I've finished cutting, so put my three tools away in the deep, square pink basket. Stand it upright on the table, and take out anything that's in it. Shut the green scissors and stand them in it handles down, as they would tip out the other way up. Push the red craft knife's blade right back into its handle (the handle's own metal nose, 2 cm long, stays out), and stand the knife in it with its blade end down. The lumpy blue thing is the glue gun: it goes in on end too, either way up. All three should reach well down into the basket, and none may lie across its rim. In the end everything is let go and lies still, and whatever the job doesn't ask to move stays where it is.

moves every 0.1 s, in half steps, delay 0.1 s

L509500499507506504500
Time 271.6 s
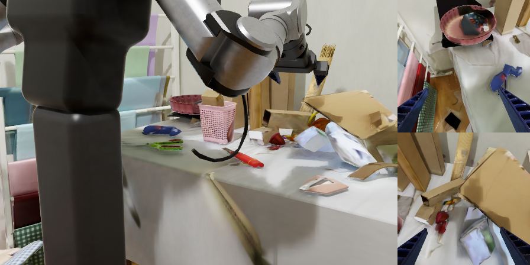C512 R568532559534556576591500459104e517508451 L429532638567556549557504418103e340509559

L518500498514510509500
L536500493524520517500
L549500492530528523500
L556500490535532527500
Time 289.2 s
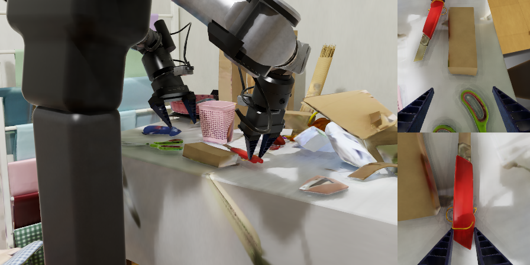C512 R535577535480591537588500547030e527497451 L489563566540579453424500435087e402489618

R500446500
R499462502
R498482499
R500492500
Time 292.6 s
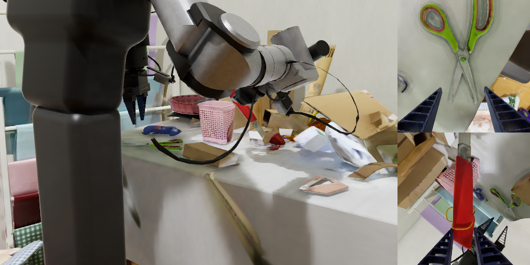C512 R524539554470541586439562450030e508507441 L454565585511599497476500403063e396481621

R489494520498522554490
R490498516500518544490
R491502514498514535490
R500522513499508521490
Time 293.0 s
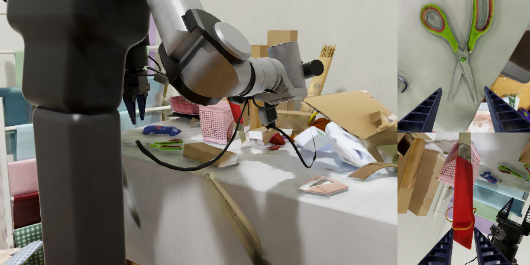C512 R521538557470531590415535460030e504510443 L454565585511599497476500403063e396481621

R506542513499504508490
R510550514
R510552514
R509550510
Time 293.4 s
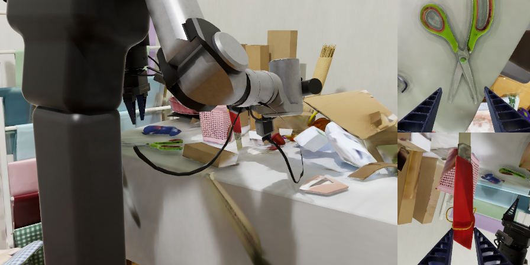C512 R522545560471529591412529462030e504514446 L454565585511599497476500403063e396481621

R508546507
R506536506
R504532506
R501520503
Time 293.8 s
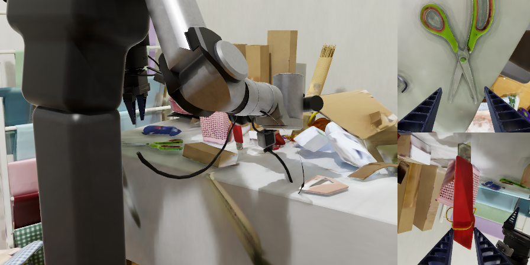C512 R524553562471529591412529462030e504517451 L454565585511599497476500403063e396481621

R500510500
R501494496
R499478496
R499466497
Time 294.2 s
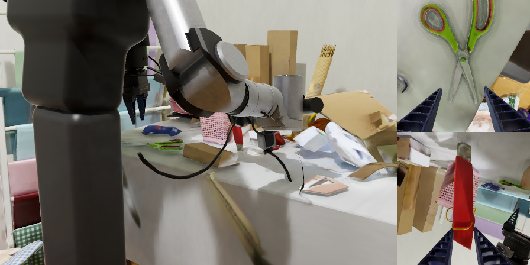C512 R524552562471529591412528462030e504517451 L454565585511599497476500403063e396481621

R500464500
R500480500
R500494500
hold
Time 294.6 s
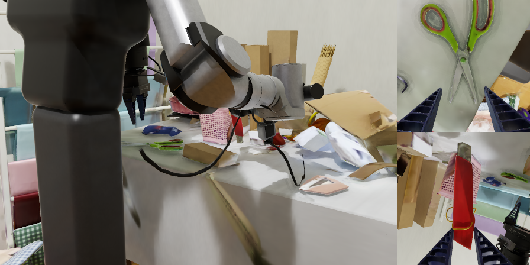C512 R524547561470529591412529462030e505515449 L454565585511599497476500403063e396481621

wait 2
R504484512
R509468524499498504490
R515440548498498506490
R520420564496498505490
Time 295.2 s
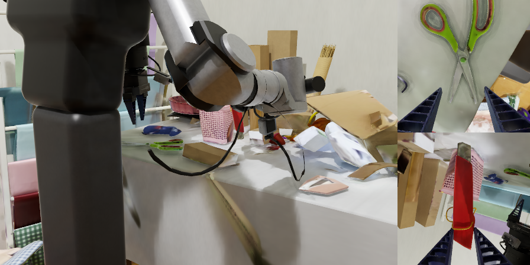C512 R525543565470530590411526462030e509513450 L454565585511599497476500403063e396481621

R519408574496496505490
R518408576494496506490
R517408580493498508490
R515408581492498510490
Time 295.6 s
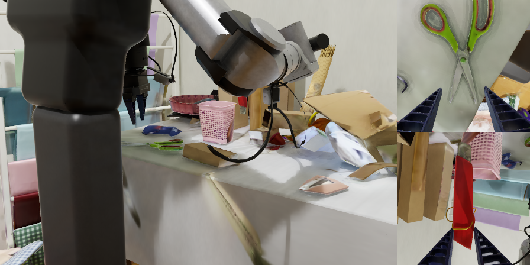C512 R530525580467533588410518460030e523507459 L454565585511599497476500403063e396481621

R505420584489496513490
R499426589486498516490
R474480565480498521490
R454524541480496521490
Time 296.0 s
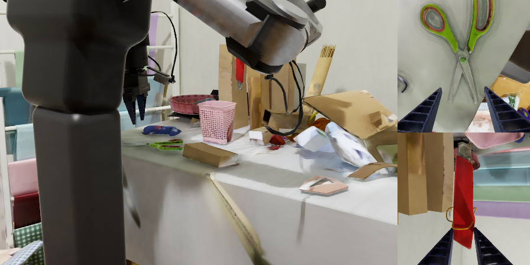C512 R530510596462537585409502458030e535499473 L454565585511599497476500403063e396481621

R458550530485498514490
R471544530494500504490
R485550518
R496558507
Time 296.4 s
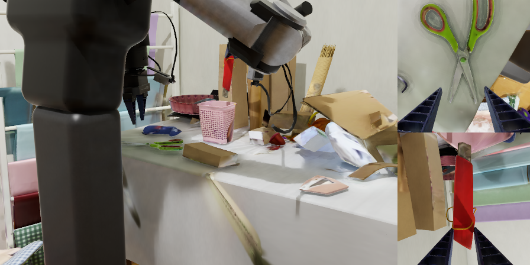C512 R522519603458540581410492457030e536500480 L454565585511599497476500403063e396481621

R502576501
R500586500
R500592500
R501590498
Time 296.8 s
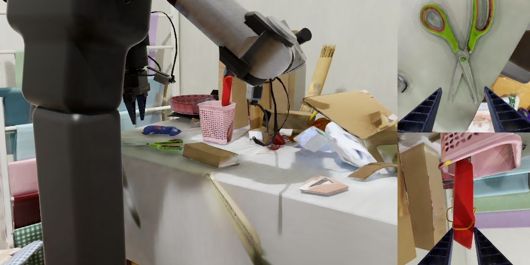C512 R522534603458540581410493457030e531507482 L454565585511599497476500403063e396481621

R501576498
R501560498
R500542500
R500534500
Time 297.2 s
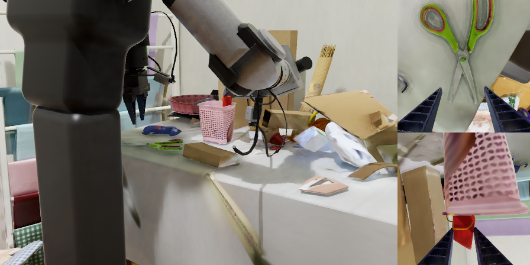C512 R522548603458540581410492457030e526512485 L454565585511599497476500403063e396481621

R500518500
R502506501
hold
hold
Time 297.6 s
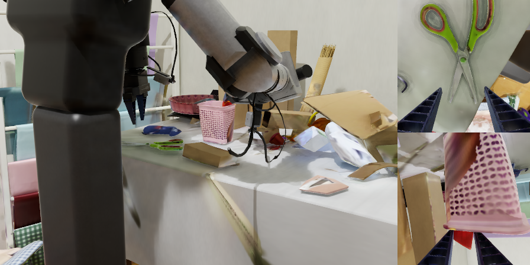C512 R522551603458540581410491457030e525513486 L454565585511599497476500403063e396481621

hold
R500502500500498500517 L497518501
R500502500500500500517 L497536503
R500500500500500500515 L494556500
L496568501
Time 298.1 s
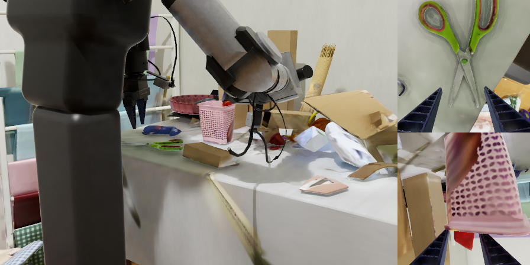C512 R523552603458540581410492457044e525513486 L454570586512599497476500403063e395483620

R508490482 L494560500
R518482466 L494544498
R531472445 L499528497
R534466431 L499522497e494520492
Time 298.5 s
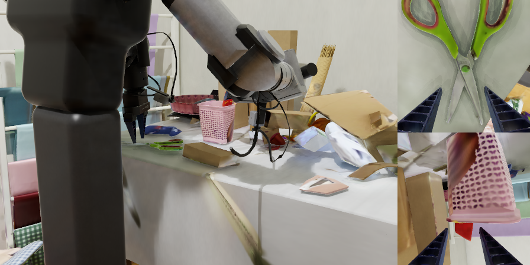C512 R525549598457540581410492457046e526512483 L454581586512599497476500403063e395489618

R547478436 L500512500500500500460e494514494
R554492447 L498504499500500500460
R552500459 L500498500500500500460
R545500467 L500498500500500500469
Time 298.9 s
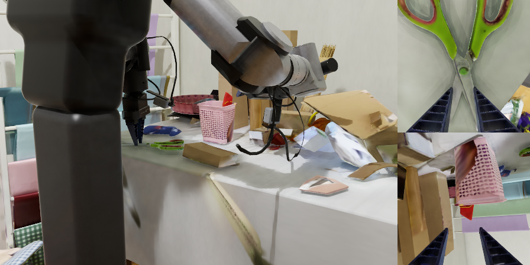C512 R534545586457540581410492456046e528509475 L453583586512599497476500403026e394491617

R523500482 L500498500500500500481
R510498497 L500498500500500500484
L501498498500500500484
L501500498500500500484
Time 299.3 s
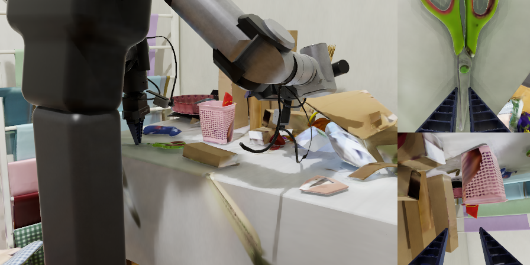C512 R539546583457540581410492457046e529508475 L453583586511599497476500403017e394491617

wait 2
L502486501
L502470501
L503450503
L502438501
L504446501
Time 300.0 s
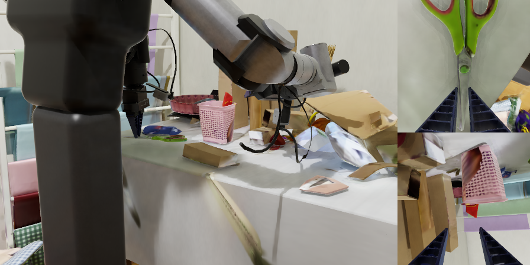C512 R538545583457540581410492457046e529508475 L453576586511599497476499403017e394488619

L504460501
L501480503
L501492503
hold
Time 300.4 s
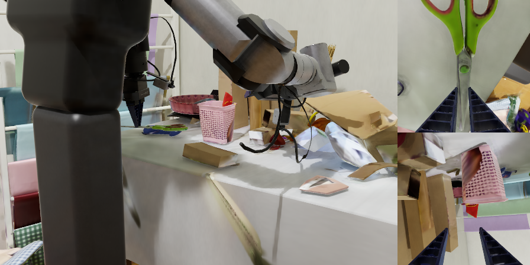C512 R538545583457540581410492457046e529508475 L453569586512599497476500403017e394484620

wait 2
L511488506502508494490
L522476510505518491490
L545454516510532484490
L561438521513542479490
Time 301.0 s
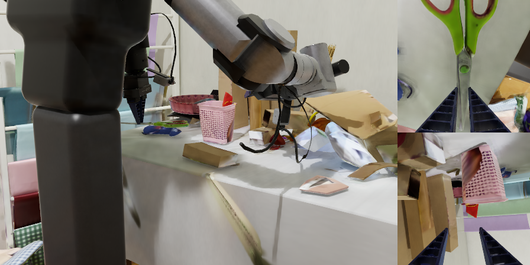C512 R538545583457540581410492457046e529508475 L456566587515599498466503406017e394481621

L567430525517546476490
L568430523519548475490
L566432523523548476490
L564432522525548477490
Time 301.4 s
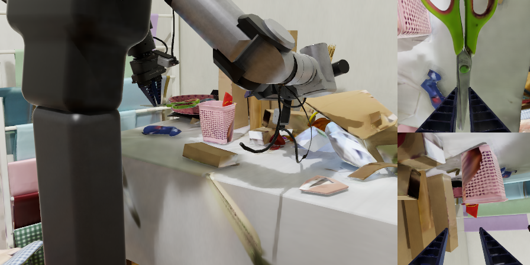C512 R538545583457540581410492457046e529508475 L470552592532595502438523425017e395474622

L561434521527546477490e495482502
L561436521529546478490e493488502
L556442517529544478490
L556442517531542477490
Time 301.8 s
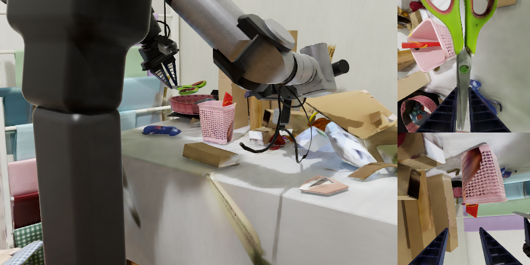C512 R538545583457540581410492457046e529508475 L482539597548587507423546457017e394469623

L550446515534542480490
L549450512538542481490
L546454514540538482490
L543456510539538484490
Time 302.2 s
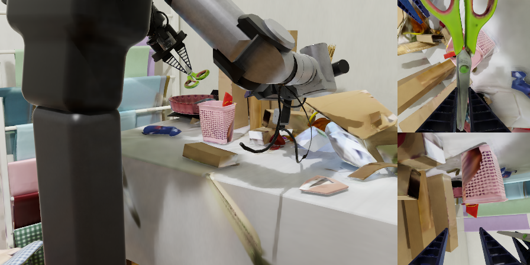C512 R538545583457540581410492457046e529508475 L493527600564576512424564496017e393466623

L539460509541536484490
L538462511544534483490
L536468506543532485490
L535468508545532486490
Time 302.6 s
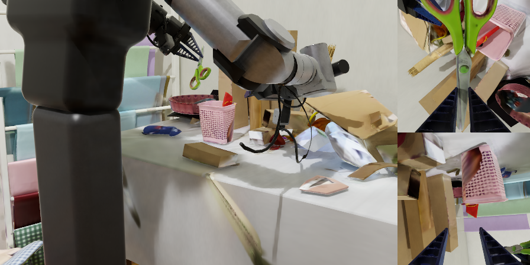C512 R538545583457540581410492457046e529508475 L502518603576563516436568537017e393465623

L532470505547530486490
L529474508549526485490
L528480503549524485490e513490500
L525486502551522488490e517486499
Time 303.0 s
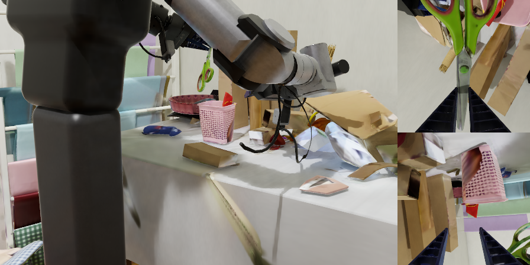C512 R538545583457540581410492457046e529508475 L509511604586547519455554571017e393465623

L523484501553520488490
L521486501553518488490
L516492503548512491490
L513496505541510493490e526492498
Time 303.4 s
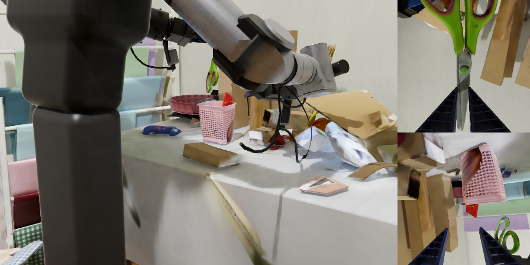C512 R538545583457540581410492457046e529508475 L514506604593530521471525592017e397465623

L524510504527506495490e535492497
L532526511513502498490
L521548507
L506560506
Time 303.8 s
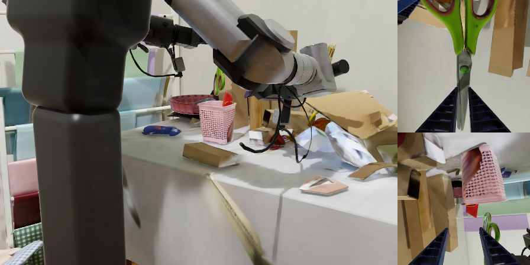C512 R538545583457540581410492457046e529508475 L519508604595523521476511596017e403466622

L499584504e526532492
L499590504e529536491
L499594504
L496596505
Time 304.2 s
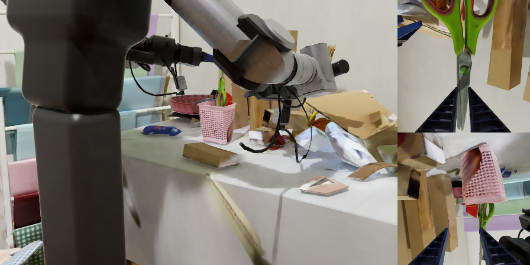C512 R538545583457540581410492457046e529508475 L520523604595523521476511597017e407474621

L496582505
L497566503
L499546502
L497540501
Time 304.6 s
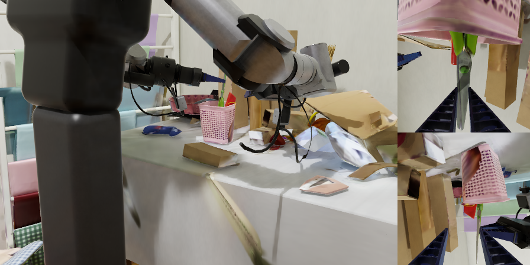C512 R538545583457540581410492457046e529508475 L520538605595523521476511596017e408484618

L499524502
L497512501e492514497
Le492510499
hold
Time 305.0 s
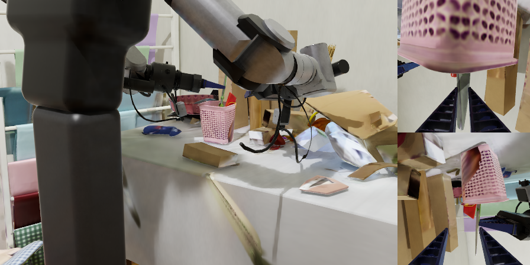C512 R538545583457540581410492457046e529508475 L520541605595524522475511596017e408487617

hold
hold
L500502500502500501526
L500502500502500501526
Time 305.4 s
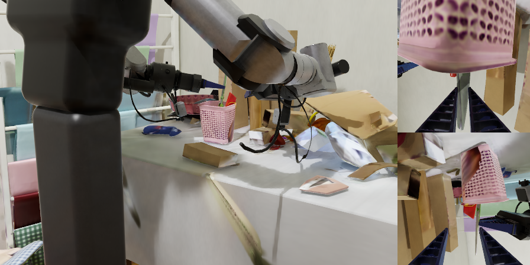C512 R538545583457540581410492457046e529508475 L520541605595524522475510596019e408487617

L500502500500500500521
hold
hold
hold
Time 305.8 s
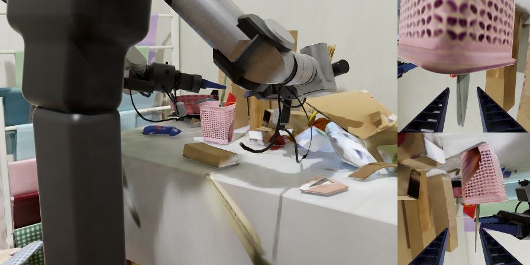C512 R538545583457540581410492457046e529508475 L520542605595524522475510596042e407487617

hold
L480494495
L463486492
L444482485
L434476482496500501500
L447482482484498503500
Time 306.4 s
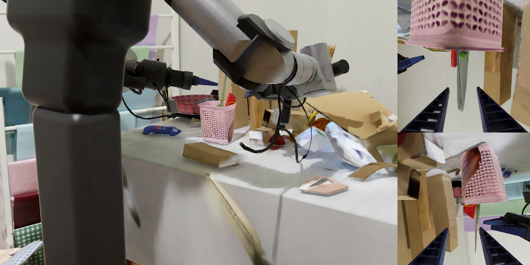C512 R538545583457540581410492457046e529508475 L511538604595524522475510596042e402485619

L467486485476496502500
L485488489461492502500
L492490491452490505500
L494490492447488505500
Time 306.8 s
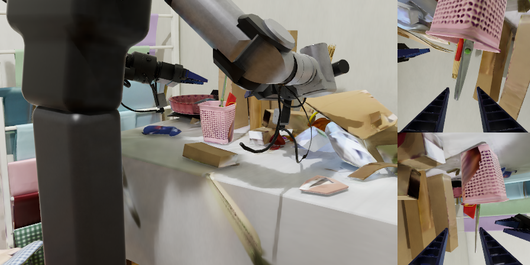C512 R538545583457540581410492457046e529508475 L505537601593531521470530590042e396482620

L493488496447484505500e477488505
L491492497447482505500e476490502
L488494498447482507500
L485498501449480508500
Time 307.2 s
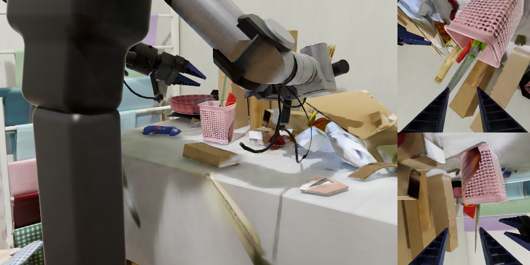C512 R538545583457540581410492457046e529508475 L502537601588544517457560567042e392479621

L486496504449478506500
L484502505451478507500
L482502509452476509500
L478506509452474509514
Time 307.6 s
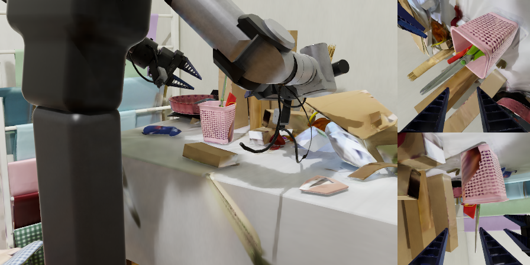C512 R538545583457540581410492457046e529508475 L498539602582556513444576532042e389474622

L477506513452472509514e475488500
L473512516454470510514e475490500
L472514520456468510508
L467518523456468512500
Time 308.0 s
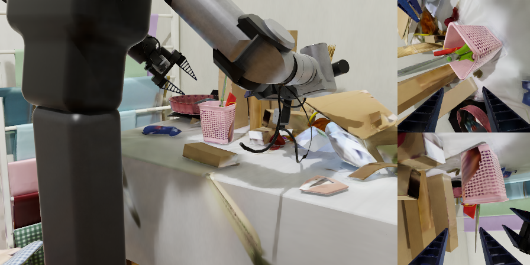C512 R538545583457540581410492457046e529508475 L492542604575566508435575491059e385471622

L468516527458466511500
L466520531460464512500
L462524529461464514500
L461526535463462515500
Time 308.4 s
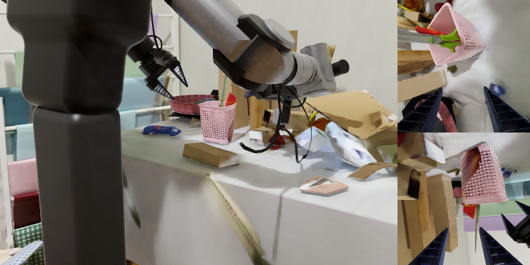C512 R538545583457540581410492457046e529508475 L485547608566575503436559451062e381467622

L456530536463462515500
L454532537464460517500
L452534541466458518500e484504497
L449538544469456517500e484510497
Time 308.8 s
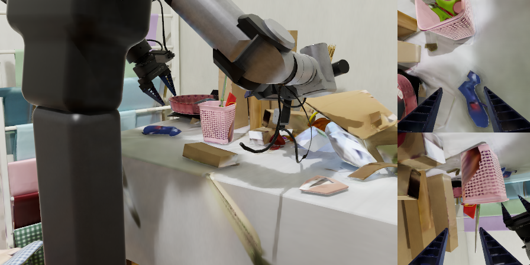C512 R538545583457540581410492457046e529508475 L475554614556583499448534421062e379464622

L445542544468456519500
L445540543471458517500
L447540543475460517500
L459532533482470515500
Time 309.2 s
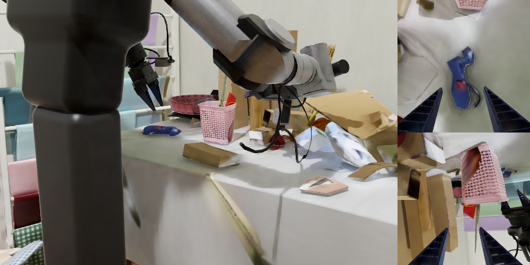C512 R538545583457540581410492457046e529508475 L465562622546588495473508404062e377466621

L473522523489482509500
L489510509494492504500
L494502506
L502498501
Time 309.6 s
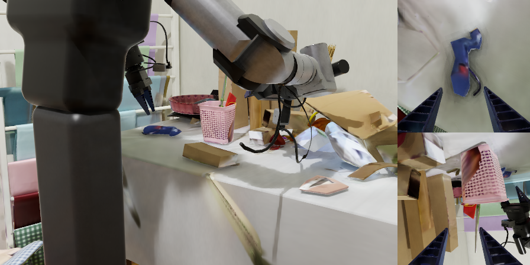C512 R538545583457540581410492457046e529508475 L460566626542591493484500401062e377467621

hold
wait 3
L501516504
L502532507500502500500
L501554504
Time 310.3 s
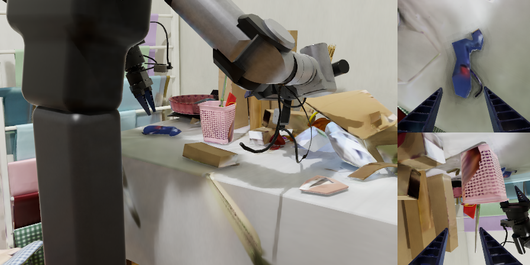C512 R538545583457540581410492457046e529508475 L460567627542591493484500401062e378468621

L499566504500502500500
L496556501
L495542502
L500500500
